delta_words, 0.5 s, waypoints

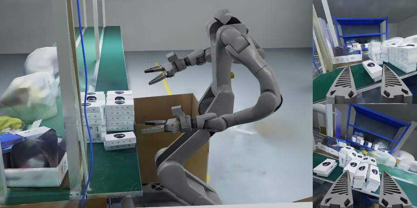R -50 598 2110, -93 36 -9, -21 -31 93, 119. L -57 756 1718, -99 14 10, 11 8 99, 119. Camera 896, 0 34 94, 100 0 0

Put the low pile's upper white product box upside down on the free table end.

L left 46 down 80 away 57 tipaway 6 cw 4 tipleft 8
